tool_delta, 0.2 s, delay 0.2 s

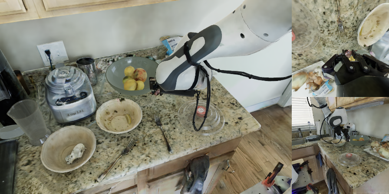R 52 619 672, -32 91 26, -95 -29 -14, 35. Camera 741, 0 69 72, 100 0 0

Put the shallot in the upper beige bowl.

R539547498501501496465
